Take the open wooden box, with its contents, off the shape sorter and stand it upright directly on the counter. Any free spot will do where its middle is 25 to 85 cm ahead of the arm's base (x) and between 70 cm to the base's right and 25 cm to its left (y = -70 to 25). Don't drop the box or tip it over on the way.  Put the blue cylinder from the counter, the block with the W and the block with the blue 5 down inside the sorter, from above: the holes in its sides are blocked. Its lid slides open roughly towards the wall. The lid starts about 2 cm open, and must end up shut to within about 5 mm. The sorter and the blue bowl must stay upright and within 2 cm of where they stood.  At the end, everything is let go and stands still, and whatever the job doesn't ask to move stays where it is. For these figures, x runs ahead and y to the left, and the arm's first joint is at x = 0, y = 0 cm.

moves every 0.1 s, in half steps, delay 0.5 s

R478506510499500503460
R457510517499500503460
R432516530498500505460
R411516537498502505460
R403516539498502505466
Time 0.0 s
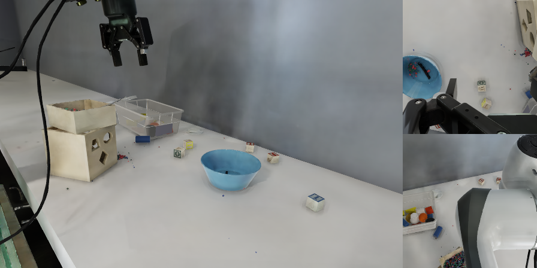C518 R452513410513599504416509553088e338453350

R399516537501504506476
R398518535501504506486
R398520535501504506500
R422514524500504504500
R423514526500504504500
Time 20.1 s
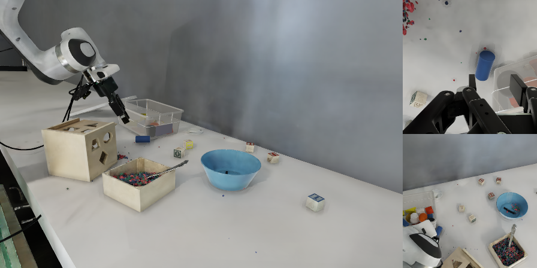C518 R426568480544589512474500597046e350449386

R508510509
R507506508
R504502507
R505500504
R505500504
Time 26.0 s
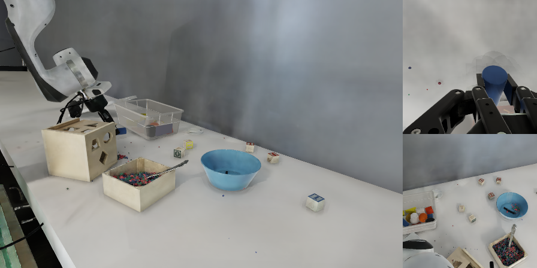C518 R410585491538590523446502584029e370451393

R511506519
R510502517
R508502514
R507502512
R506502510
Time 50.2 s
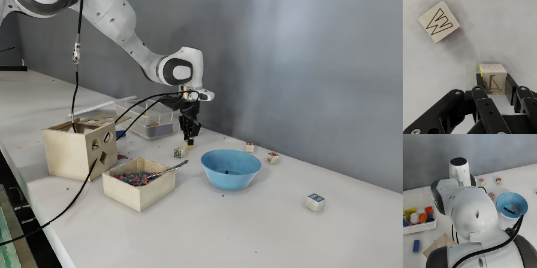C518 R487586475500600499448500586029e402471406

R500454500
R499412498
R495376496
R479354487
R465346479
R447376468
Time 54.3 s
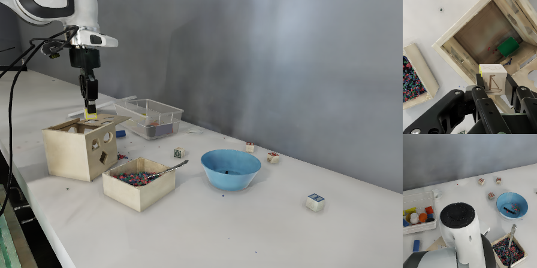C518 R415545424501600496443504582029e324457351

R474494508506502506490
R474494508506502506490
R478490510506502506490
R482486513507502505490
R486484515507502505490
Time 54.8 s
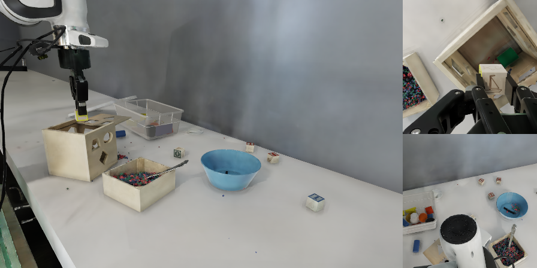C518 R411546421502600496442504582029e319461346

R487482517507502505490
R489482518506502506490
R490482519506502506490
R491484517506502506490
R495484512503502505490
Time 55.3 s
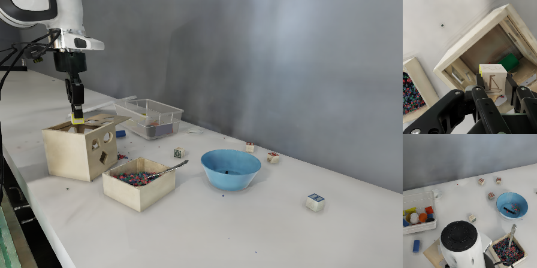C518 R409548419502600496442504581029e318462344

R499486507
R502492503
R502498503
hold
R501504502
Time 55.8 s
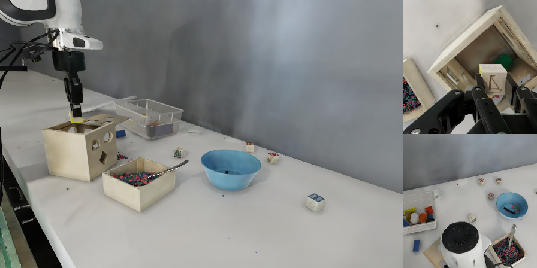C518 R407547421500600499442501581029e318463343

hold
hold
hold
hold
hold
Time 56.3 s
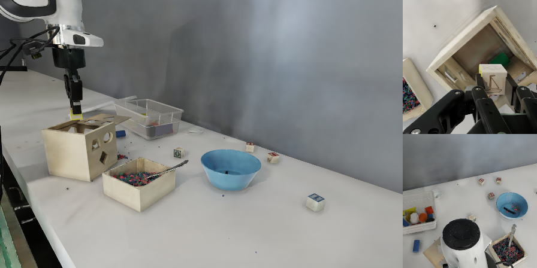C518 R407545421499600500443500582029e318463343

hold
R503522501496500505490
R503546501491500512490
R501572502484500521490
R501590502481500527490
R501594502480500530490
R501592502480500530490
R500582500483500526490
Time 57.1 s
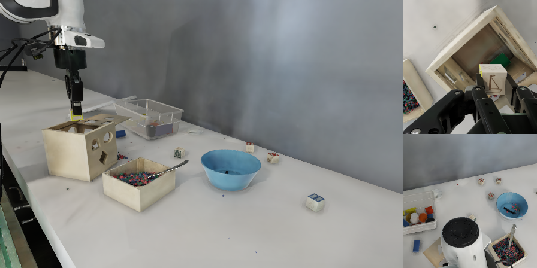C518 R407546421498600498443500582029e320461344

R496574498486500524490
R494564494490500519490
R493554492493500516490
R497540495496500509490
R500534496
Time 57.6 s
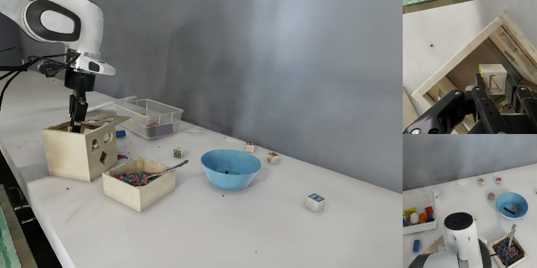C518 R405561420482597486443501582029e332453355

R501528497
R500526496
R500522496503500501490
R497524495
R496526493
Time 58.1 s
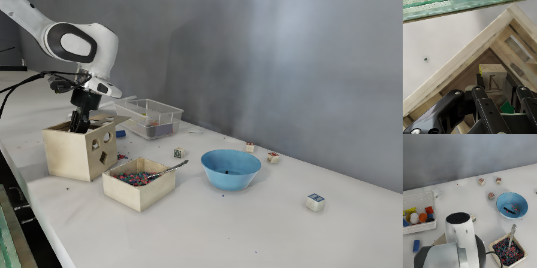C518 R402571418471593478443502582029e344449364

R495528491
R493528492
R495522491506498499514
R496516493506498499508
R497512495506498499508
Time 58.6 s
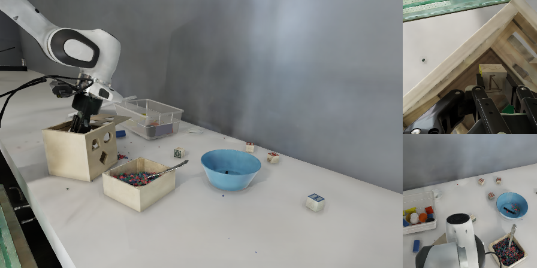C518 R402574418470592477443502582029e346448366

R499510494
R500510496
R500510496
R499508494
R499504494
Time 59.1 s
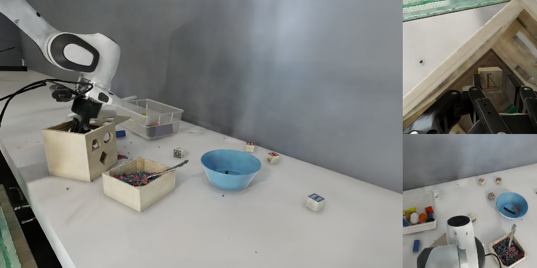C518 R401577418469592477443502582036e347448367

R500500496
hold
hold
hold
hold
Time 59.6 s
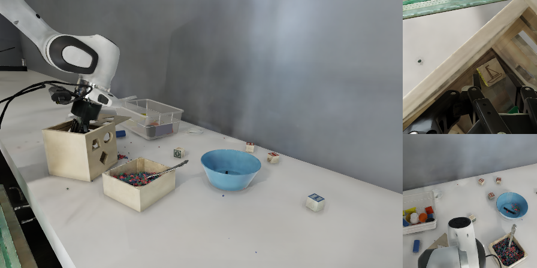C518 R401578418470593478443501582037e348448367

hold
hold
hold
hold
R505482504
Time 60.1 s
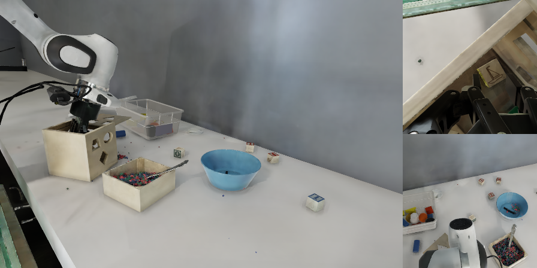C518 R401578417470593479442500582037e346448366

R511464507
R522438515504500491500
R530414520509500483500
R532394521514500476500
R528382516516500472500
R522368511520500466500
R517358506524500461500
R535384510518494467500
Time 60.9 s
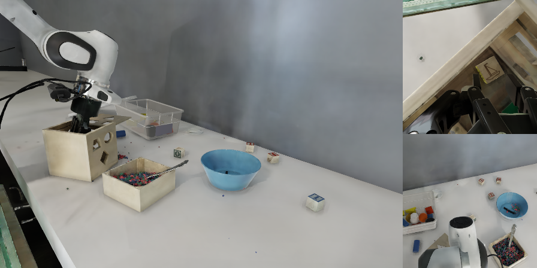C518 R403575419472594481443500582037e344449364

R554416513511490475500
R567448517505486484500
R586476527498482492500
R599492533496482498500
R609502539493480499500
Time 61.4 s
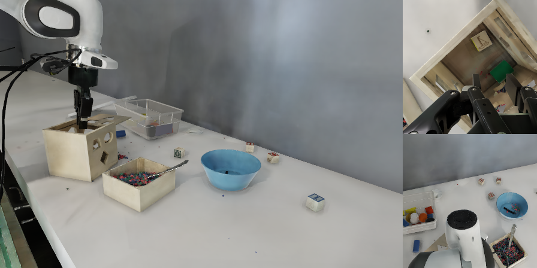C518 R409554424490599496442498582037e330454352

R587504531492486502500
R589508532492486502518
R594508536491484500518
R603508540493480499515
R582506532493486499505
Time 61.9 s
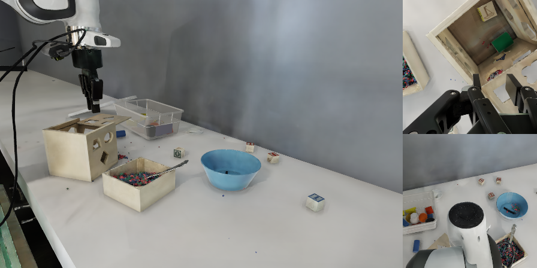C518 R419545428500600503435498576037e328455350

R586510534491484500500
R591514536493484499500
R602516541493480499500
R583514533493486499500
R586518534493484499500
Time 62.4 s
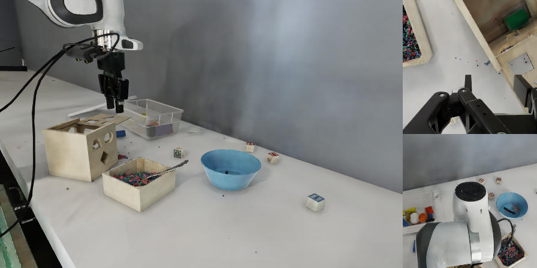C518 R433546433500600503429498570055e341450360

R591520538492484498500
R600522542494480497500
R580518535493486499500
R583524538493484499500
R587526540493484499500
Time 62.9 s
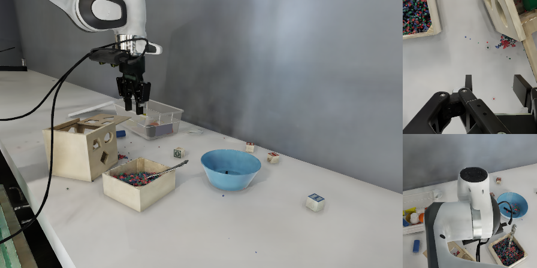C518 R446548438499600502423498563054e353448369

R597530546495482498500
R577526539495486498500
R577538539496486500500
R576548540496486500500
R576552542497486499500
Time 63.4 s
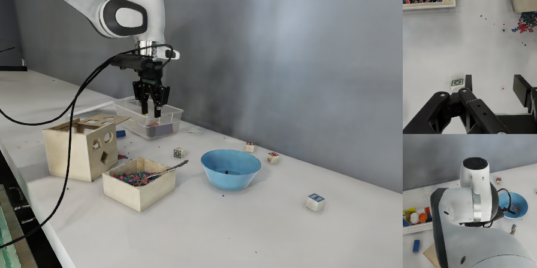C518 R458551443499600501417499556054e365448377

R567558538497488499500
R554558534498492501500
R540554530498494501500
R532544528
R525534525
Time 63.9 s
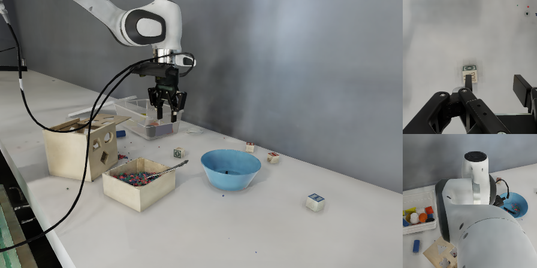C518 R470557448500600500413500549054e375451386

R522528522
R518524520
R515524519500496500500
R513524518
R511524519
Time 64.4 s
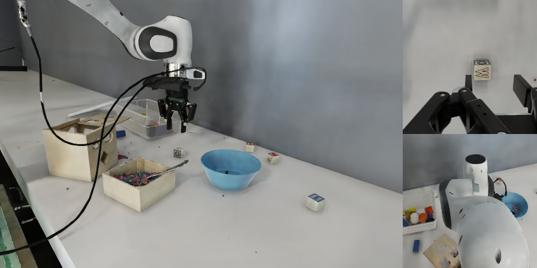C518 R477566450500600499411500545054e384455392

R510524517
R510518517
R509512516
R507508517
R507506517
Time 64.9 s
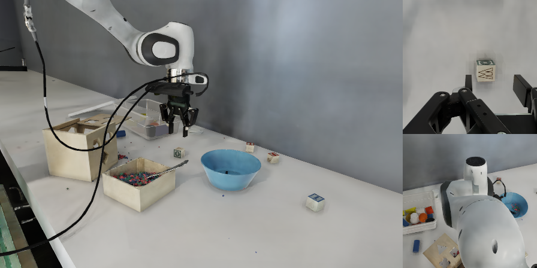C518 R479570451500600499410500544054e386456393

R507506517
R507506517
R507506517
R504506516
R501504511
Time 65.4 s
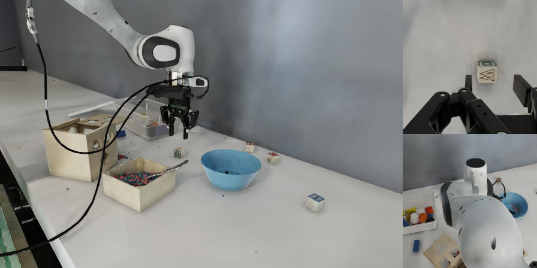C518 R479572451500600499410500544054e387457394

R499502507
hold
hold
R499498498
R498498497
R498498497
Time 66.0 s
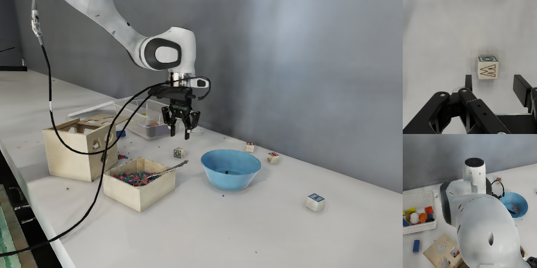C518 R480573453500600499410500544054e388458395

R498498497
R498498497
R498498497
R498498497
R498498497
R496520498
R496542498
R496562500
R498576501
R498572501
R498560501
R499538503
R499520503
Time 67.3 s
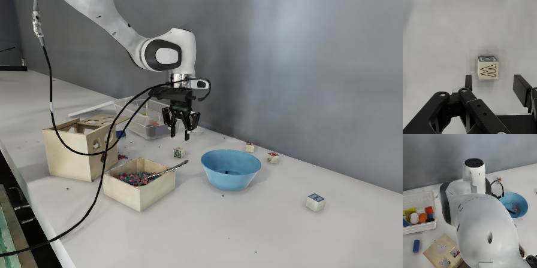C518 R480575453499600499410500544054e389458396

R498510504
R498506504
R497506502502500499460
R497506502502500499460
R496506500502500499460
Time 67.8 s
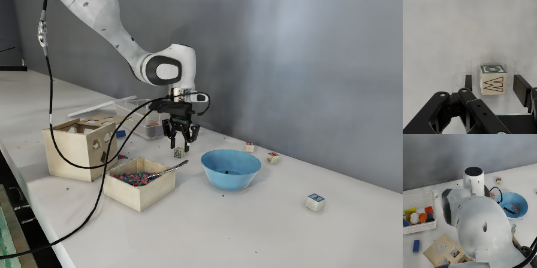C518 R480585453499600498410500544054e392461399

R496504500500500500460
R497502499500500500469
R497502499500500500471
R497502499500500500471
R497502499500500500471
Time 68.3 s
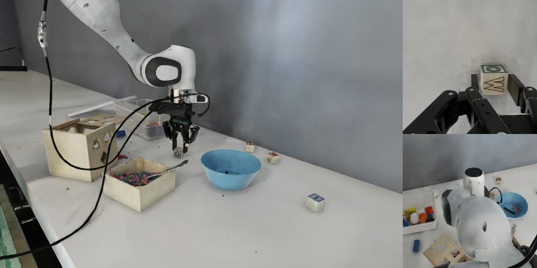C518 R480586453500600499410500544036e392461399

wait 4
R496476498
R496452498
R495406496
R493364492498498501490
R474338483498490501490
R458330475497482499490
R441360465497474499490
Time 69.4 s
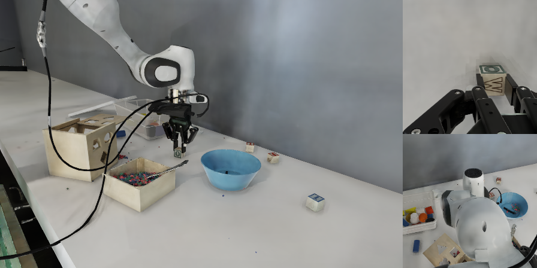C518 R480586453500600499410500544029e391460398

R429394455496470498490
R422424448495468498490
R437452453495476498490
R434458452495474498490
R429460453495472498490
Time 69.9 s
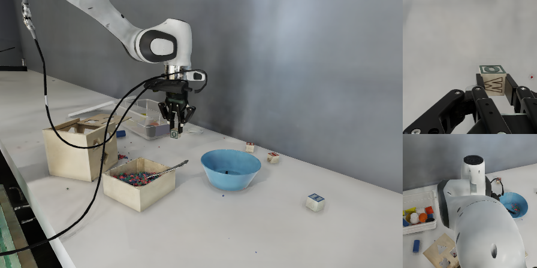C518 R477567453499600501409499541029e384455393

R420458449495468498490
R436460456496474498490
R432460453496472498490
R427460452496470498490
R418460448496466498490
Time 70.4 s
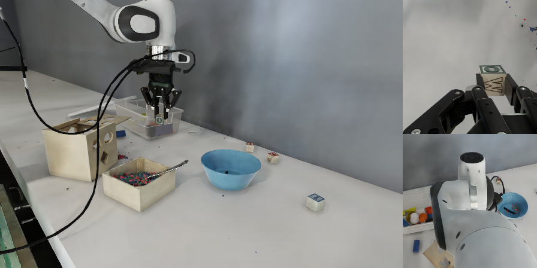C518 R463554448499600501403499525029e370449382

R434464457496472498490
R430466454498472497490
R427468452498468497490
R419468450496466498490
R434470457496472498490
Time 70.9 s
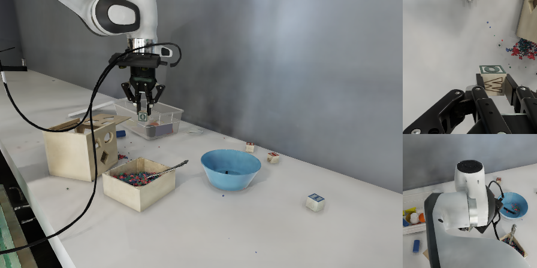C518 R450550442499600500400499508029e359448373

R433472455498472497490
R428474454498468497490
R420478449498466497490
R437478458498472497490
R438478459500474496490
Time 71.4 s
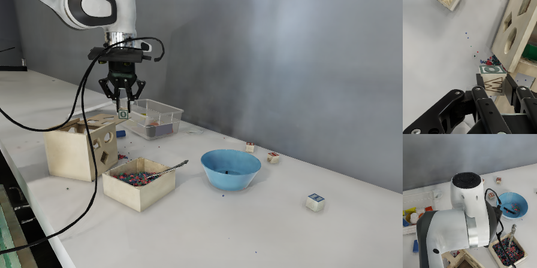C518 R436547436499600500400499491029e347448363

R443480461500474496490
R447484463498476497490
R453484467498478497490
R463484471498480497490
R475482475498484497490
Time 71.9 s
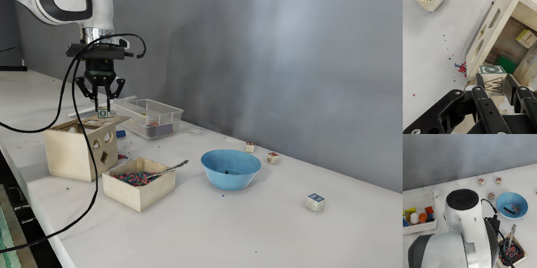C518 R422545430499600500403499474029e336452352

R481486479498486497490
R487490482498490497490
R488492484496490498490
R488494484496490498490
R489492485496490498490
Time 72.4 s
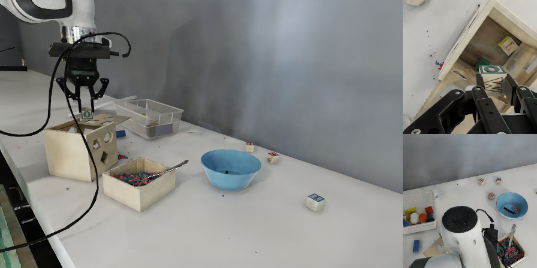C518 R413545426499600500407500462029e329458343

R491492484497490499490
R498488488499492498490
R500484488499494498490
R504482491
R505482493
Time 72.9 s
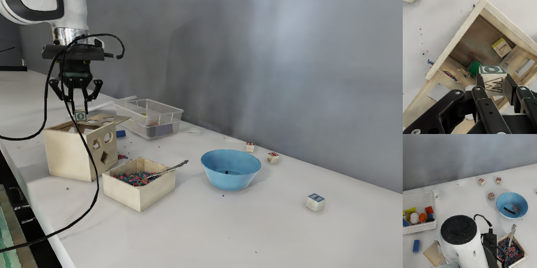C518 R409547424500600500409500458029e326460339

R505482493
R506482494
R506484494
R505484497
R504488500
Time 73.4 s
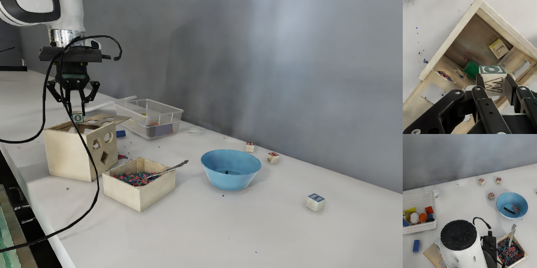C518 R408548423500600500410500456029e325462338

R503492501
R503496501
hold
hold
hold
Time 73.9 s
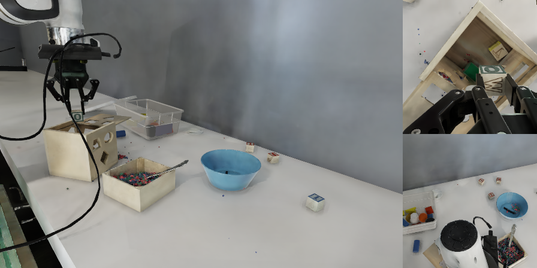C518 R408546422501600500411501455029e325462336

hold
hold
hold
hold
hold
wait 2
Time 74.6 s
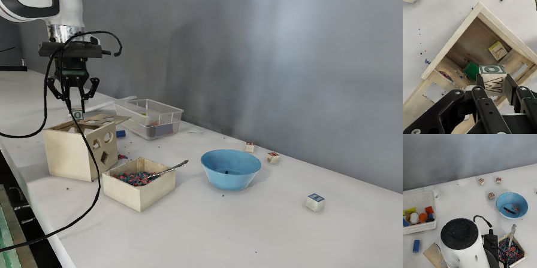C518 R408545422501600500411501454029e325462336

hold
R502524499493500495490
R504546500486498492490
R503574498477498488490
R504594500470500483490
R504600495469502481490
R507598492469504481490
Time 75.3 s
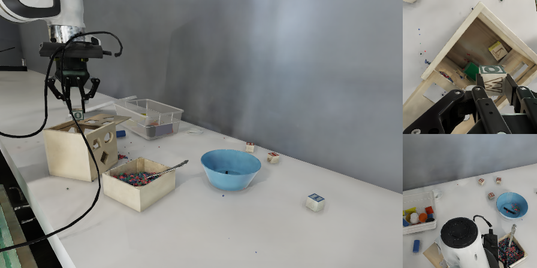C518 R408545422501600499411500454029e326461337

R511590487473506481490
R514582480476506482490
R517572477482506485490
R517562477489506488490
R512548481492508491490
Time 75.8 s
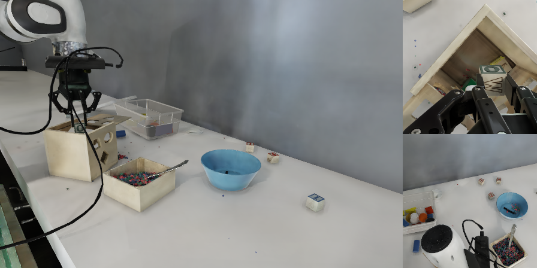C518 R409557421508598483413499451029e329457344

R511542482497508490490
R508536486498506492490
R506534487501506493490
R505528488501506493490
R505526488502506492490
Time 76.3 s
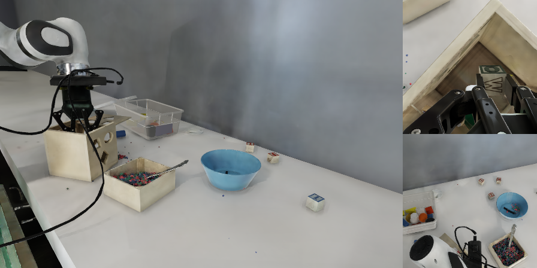C518 R411569418515594469413498451029e335452354

R505526488502506492490
R505528488503506494490
R503528489503506494490
R501524490503506494514
R501518490502506495507
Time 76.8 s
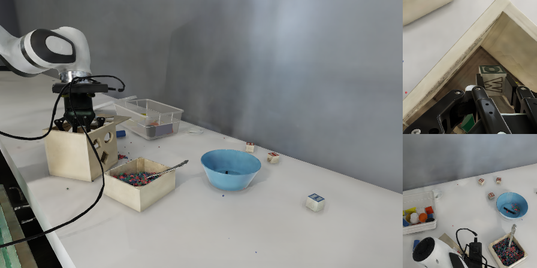C518 R412574417516593467413497451029e337451358

R501514493502506495507
R501512493503506494500
R502510495503506494500
R502510495503506494500
R501508493502504495500
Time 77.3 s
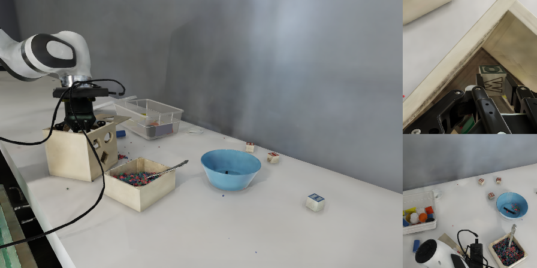C518 R413576416516593467413498451032e338450360

R499506494
hold
hold
hold
R500496500
